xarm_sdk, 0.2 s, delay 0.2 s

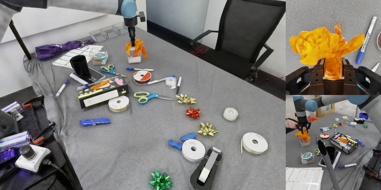R 777 137 134, 1 0 -100, -49 -87 0, 28. Camera 269 -722 614, 40 62 -68, 81 -58 -5
arm.set_servo_cartesian([777.0, 136.8, 133.7, -179.9, -0.6, -29.3])
arm.set_gripper_position(279)

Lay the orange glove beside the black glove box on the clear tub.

arm.set_servo_cartesian([775.8, 135.0, 127.7, -180.0, -0.2, -29.4])
arm.set_gripper_position(177)
